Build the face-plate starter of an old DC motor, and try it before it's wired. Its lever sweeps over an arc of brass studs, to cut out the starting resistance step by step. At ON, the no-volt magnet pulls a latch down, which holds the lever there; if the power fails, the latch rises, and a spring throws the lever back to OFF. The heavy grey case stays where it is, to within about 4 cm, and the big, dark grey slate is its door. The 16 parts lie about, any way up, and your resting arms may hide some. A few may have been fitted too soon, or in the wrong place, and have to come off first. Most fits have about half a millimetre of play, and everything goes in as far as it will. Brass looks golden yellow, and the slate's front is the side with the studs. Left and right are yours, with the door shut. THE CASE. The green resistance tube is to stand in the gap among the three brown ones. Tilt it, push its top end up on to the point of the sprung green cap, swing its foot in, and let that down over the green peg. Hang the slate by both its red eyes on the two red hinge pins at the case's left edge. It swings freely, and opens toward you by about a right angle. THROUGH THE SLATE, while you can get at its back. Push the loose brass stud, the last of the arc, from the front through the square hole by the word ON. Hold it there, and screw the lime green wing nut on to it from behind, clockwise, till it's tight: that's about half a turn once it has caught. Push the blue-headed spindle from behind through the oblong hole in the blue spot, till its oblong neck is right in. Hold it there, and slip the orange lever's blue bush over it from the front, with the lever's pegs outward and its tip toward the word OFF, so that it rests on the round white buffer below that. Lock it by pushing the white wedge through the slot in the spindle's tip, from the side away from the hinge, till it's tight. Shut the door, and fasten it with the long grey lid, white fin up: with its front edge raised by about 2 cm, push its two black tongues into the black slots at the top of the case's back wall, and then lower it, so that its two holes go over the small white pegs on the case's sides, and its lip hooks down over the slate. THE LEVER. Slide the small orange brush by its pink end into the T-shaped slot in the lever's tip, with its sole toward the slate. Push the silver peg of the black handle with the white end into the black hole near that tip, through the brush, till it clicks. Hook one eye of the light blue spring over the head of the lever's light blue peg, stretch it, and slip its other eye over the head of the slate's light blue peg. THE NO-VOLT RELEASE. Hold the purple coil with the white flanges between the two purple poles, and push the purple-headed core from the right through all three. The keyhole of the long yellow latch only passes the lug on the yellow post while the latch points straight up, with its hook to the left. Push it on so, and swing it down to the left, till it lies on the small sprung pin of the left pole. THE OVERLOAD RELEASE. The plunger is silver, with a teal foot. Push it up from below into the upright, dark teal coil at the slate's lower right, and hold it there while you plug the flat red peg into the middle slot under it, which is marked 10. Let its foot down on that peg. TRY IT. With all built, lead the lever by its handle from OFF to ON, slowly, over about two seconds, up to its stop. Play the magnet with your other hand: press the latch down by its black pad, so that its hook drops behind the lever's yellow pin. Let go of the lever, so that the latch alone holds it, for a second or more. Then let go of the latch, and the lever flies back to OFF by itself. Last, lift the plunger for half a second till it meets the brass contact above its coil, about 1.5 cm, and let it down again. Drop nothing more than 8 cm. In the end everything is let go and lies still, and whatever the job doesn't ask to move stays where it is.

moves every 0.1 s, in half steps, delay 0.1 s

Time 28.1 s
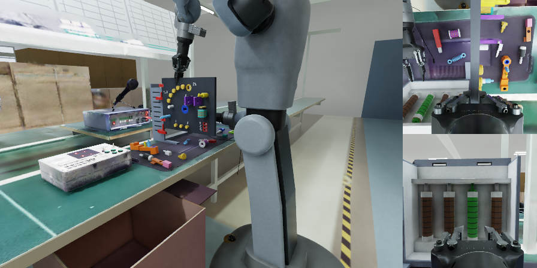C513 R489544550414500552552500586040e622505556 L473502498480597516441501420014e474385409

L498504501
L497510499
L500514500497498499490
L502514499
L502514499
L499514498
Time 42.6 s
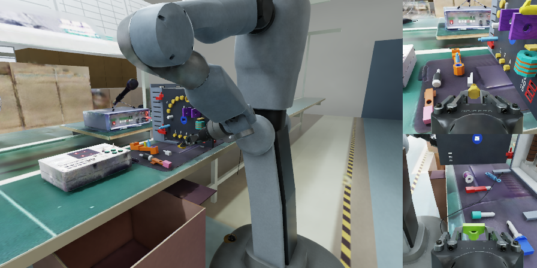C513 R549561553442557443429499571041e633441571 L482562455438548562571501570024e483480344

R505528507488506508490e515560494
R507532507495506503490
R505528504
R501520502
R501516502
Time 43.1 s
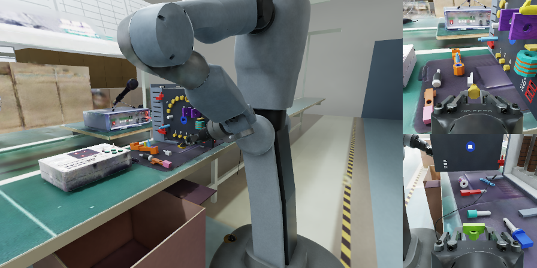C513 R548566554435549441432499574041e634452571 L482562455438548562571501570024e483480344

R500512500
R500512500
R499512498e505520497
R499512498e505522497
R501510502
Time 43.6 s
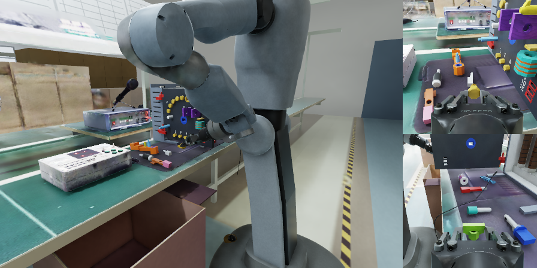C513 R548569554436549441432499573041e634455571 L482562455438548562571501570024e483480344

R504508502
hold
hold
hold
R497502499498500501514
R497502499498500501514
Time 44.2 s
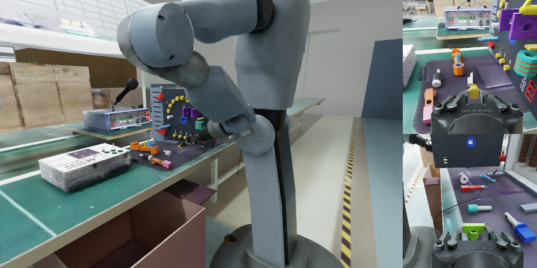C513 R549570554435548441432499574041e635457571 L482562455438548562571501570024e483480344

R500502500500500500512
hold
hold
hold
hold
R520484518
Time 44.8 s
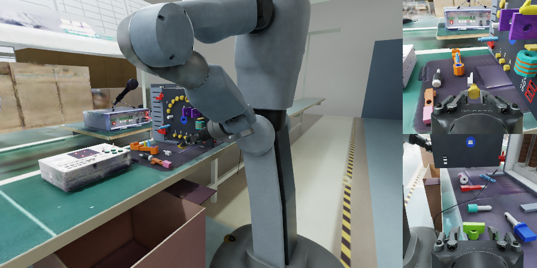C513 R548571554435548441432499574054e635457570 L482562455438548562571501570024e483480344

R539468536
R536456538509494499500
R520446522514486500500
R496444505518476502500
R489458498523470501500
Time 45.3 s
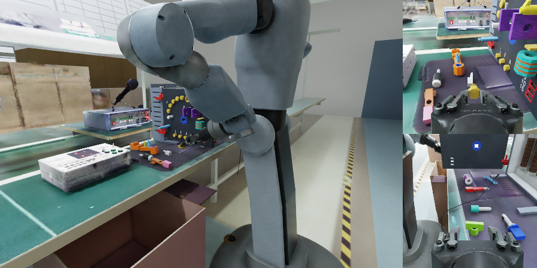C513 R556561560441553439427496568054e642452567 L482562455438548562571501570024e483480344

R484472494526470502495
R488482496526470502495
R489490495524470503494
R488494496524470500500
R488498494524470500500
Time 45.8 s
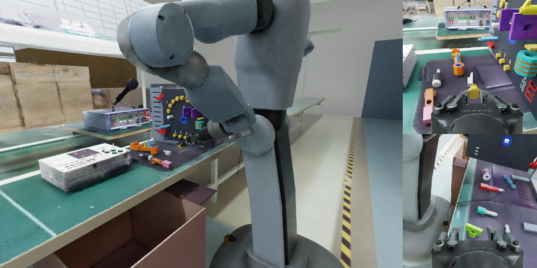C513 R555557559458568439411483542048e644450565 L482562455438548562571501570024e483480344

R485498493524470503500
R488502494523470501495
R485500493524470500495
R485500493524468500495
R487500492523468501500
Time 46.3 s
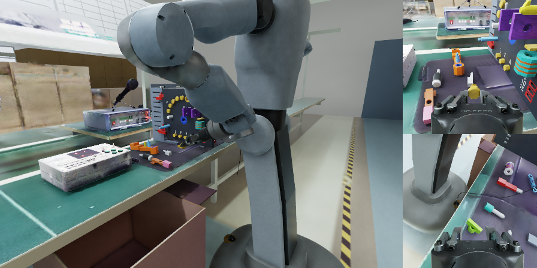C513 R553558559475581447403478512043e642451566 L482562455438548562571501570024e483480344

R487502492523468501500
R490500492524470500500
R487500492526470502495
R489500491526468502495
R488500489523468501494
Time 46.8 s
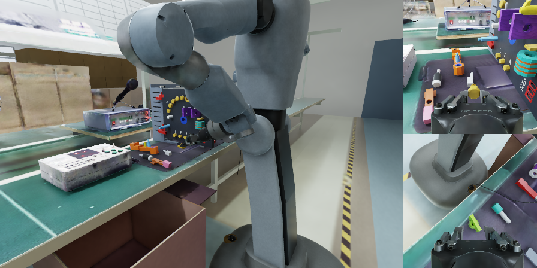C513 R552559559488592462404479479039e640452568 L482562455438548562571501570024e483480344

R489500491523468501500
R488502494524468500500
R489502491524470500500e487520506
R488502489524470500495e487522506
R494504487523468499495
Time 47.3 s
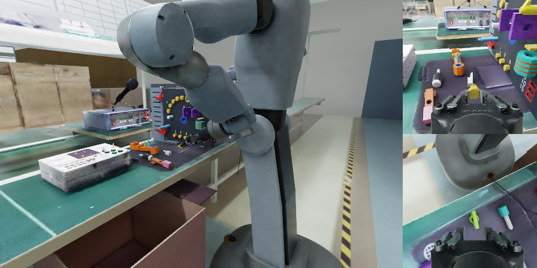C513 R550560559496598483414488450034e637454570 L482562455438548562571501570024e483480344

R491504487522468500495
R490502490522468500500
R495502489512482499500
R496502488
hold
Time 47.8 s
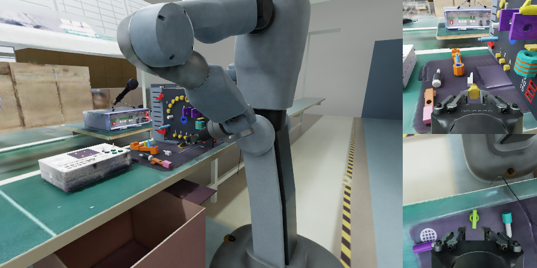C513 R549561557499600499428498431029e634457571 L482562455438548562571501570024e483480344

hold
R505526489502502499500
R509548482502506496500
R510550479499504496500
R504542492
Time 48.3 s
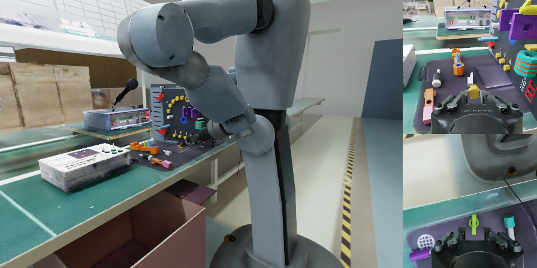C513 R549567555500600500426500433029e632459572 L482562455438548562571501570024e483480344

R502524499500502500471
R502508499499502498471
R500500500500500500483
R500500500500500500494
R500500500500500500494
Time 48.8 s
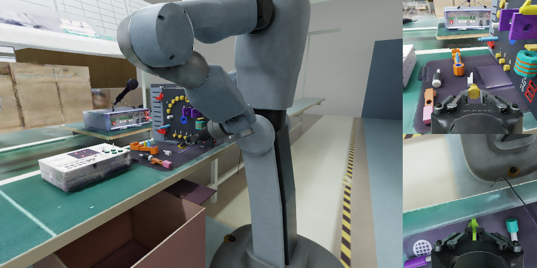C513 R550571555501600500425501433007e631460572 L482562455438548562571501570024e483480344

R500500500500500500494
R500478500
R500456500
R495442503
R495442503
R494466502
R496488501
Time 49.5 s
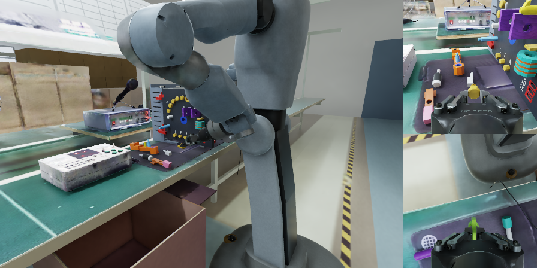C513 R550560555501600500425501434007e634457571 L482562455438548562571501570024e483479343

hold
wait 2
R484488487498492511494 L501476484503510491490
R470478470495484525494 L502452467506520481490
R479482476496488519494 L498458472505514487490
R482482471495486518494 L498452489508518490490
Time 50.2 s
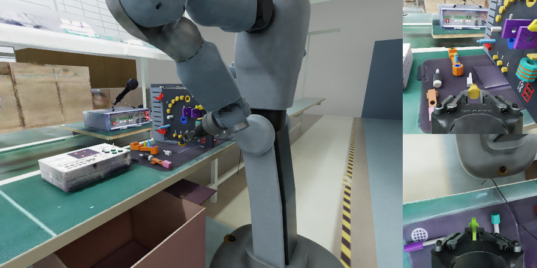C513 R546557552490600498430492429007e638454569 L482557451447551568577493564024e481462340

R466476465497480527494 L497442492508528487490
R466472458496480529494 L480432502508530494490
R467472455493480529494 L479430522509532499490
R483484473496488515494 L483456517506518501490
R487488477497490514494 L480460521506518505490
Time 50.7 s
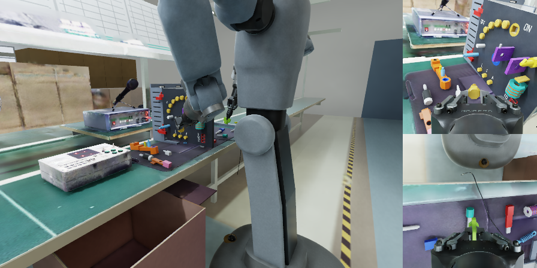C513 R538551543468594491446475420007e645449565 L480542451469549582589483543024e483432339

R474480469496484522494 L485450535509526503490
R483484473495488518494 L475458524506520505490
R482486474495488518494 L478458525506522505490
R475480467494484523494 L478448532506528505490
R482486474495488518494 L474458525506520508490
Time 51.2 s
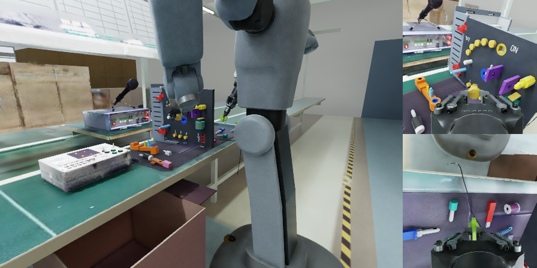C513 R531546537453587483462463415007e649446562 L477531459487543589596483522024e487424339

R483486475497488517494 L477458526507520507490
R474480469497484524494 L478450532508528504490
R482486474495488518494 L475456527506522505490
R481486472495488518494 L474458525506522505490
R468478468495484525494 L479450534509530503490
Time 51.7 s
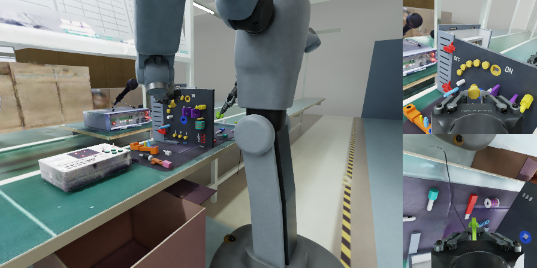C513 R525541529440576474481455413007e650444561 L473520466505538592599486500024e489425338

R482488478497488517494 L475462524507518507490
R481488476497488517494 L481478518507518507490
R471478464494482526494 L495478521508530504490
R467474459493480529494 L492484520511534505490
R468478464495480528494 L495494513511534505490
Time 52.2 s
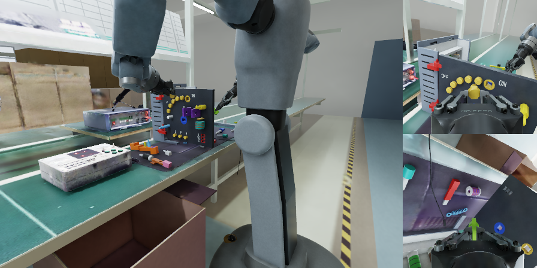C513 R517535521430560462505450413007e648446562 L472511472528531591596490474023e485437337

R466476461494480531494 L501510509509532506490
R465478463493480529494 L505516507509532506490
R467478462493480529494 L513520505509534503490
R465476463494480531494 L512520506509532503490
R467478462495480528494 L512514514508522504490
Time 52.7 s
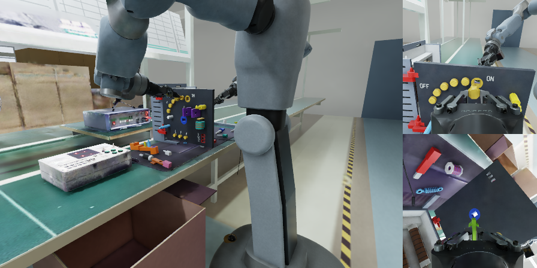C513 R508527510425536445535452420007e641454567 L477514474556525579582497443023e477460342

R466478465495480528494e464560515 L513510523505514504490
R465478463494480531494e462566512 L509504513503508501490
R465478466493482529494 L501500504
R479490480497490517494
R481490486499492516494
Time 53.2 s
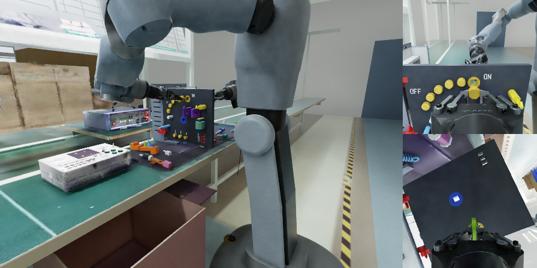C513 R500520500429514431560460430007e631467571 L479516476563524574577500436023e474469346

R479486480497488517494
R478486479497488517494
R483490490499492513494
R486494490500496507494
R486496490
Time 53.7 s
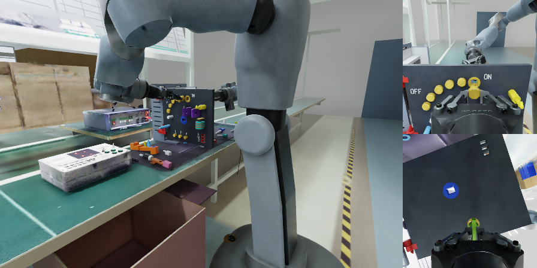C513 R496517496434504425570467437007e624474572 L479516476563524574577500436023e474470346

R489496488499498503494
R490496490499496506494
R492496491
R491496494
R492496491499498503494
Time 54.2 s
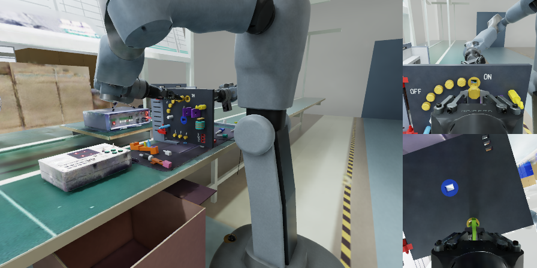C513 R493517494435502424572469438007e621476572 L479516476563524574577500436023e474470346

R493496490
R495498496
hold
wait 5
R494502492 L504500502
R489504484502498499494 L508498504
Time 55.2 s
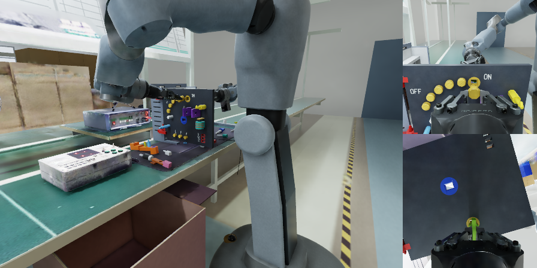C513 R492516492436501423573470439007e620477573 L479516476563524574577500436024e474470346

R492502488 L511498509
L514500513
L514502513
L510500510
L508500509
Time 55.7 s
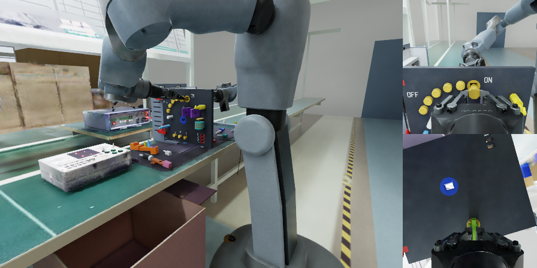C513 R491516490437502423573470439007e618479573 L482516479563523574577500436024e474470347

L508500509
L508502509
L510500510
L507500507
L504500502
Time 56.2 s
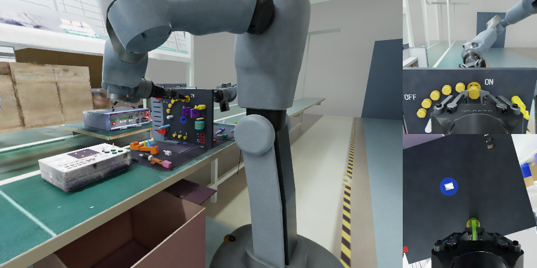C513 R491516490437502423573470439007e618478573 L483516481563523574577499436024e474471348

hold
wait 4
R500502500 L501498502
L504498502
L504498502
L505498504
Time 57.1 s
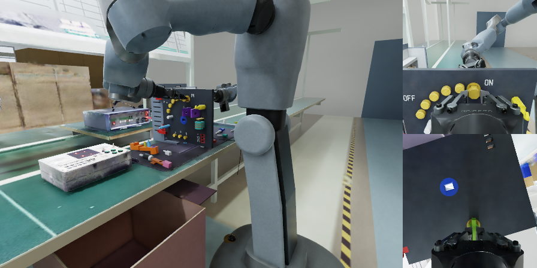C513 R491517490437502423573470439007e618478573 L484516481563524574577500436024e474472348

L505498504
L506498505
L508498509
L510498510
L509496506
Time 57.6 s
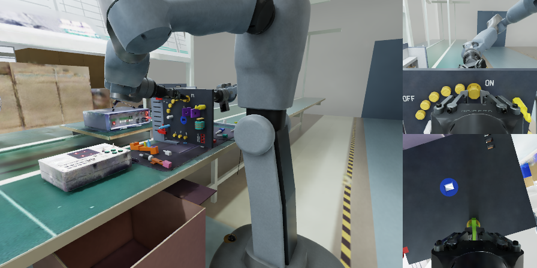C513 R491517490437502423573470439007e618479573 L485516482562524574577500436024e474472348

L506496501
L503498501
L503498501
L503496501
L503498501
L503498501
L503498501
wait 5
R500500500488500486494
R500500500477500474494
R500500500476500473494
R500500500476500473494 L503498501
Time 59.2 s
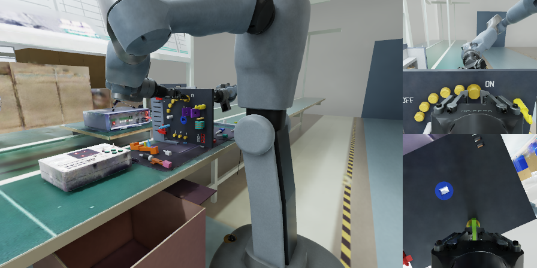C513 R491517490437501423569455443007e618479573 L485516483562524574577500436024e474472348

R500500500477500470494
R500500500477500470494
R500500500476500473494
R500500500476500473494 L503500501
R500502500478500471494 L503500501
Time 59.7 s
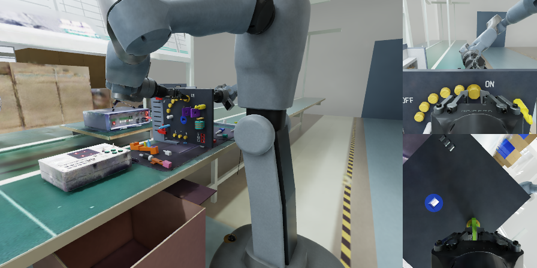C513 R491516490437501422552426457007e618479573 L485516483562524574577500436024e474472348

R500502500478500471494e505510494
R500500500477500470494e505510494 L501500502
R500500500475502471494
R499500498476500473494 L501500502
R500500500476500473494
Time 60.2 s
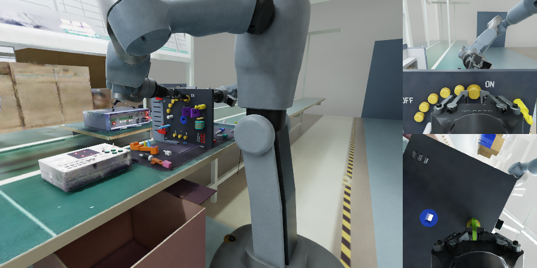C513 R491516490437501422529407476007e618480572 L485516483562524574577500436024e474472348

R500500500477500470494 L501500502
R500500500477500470494
R500500500478500471494 L501500502
R500500500476500473494 L504500502
R500500500476500473494
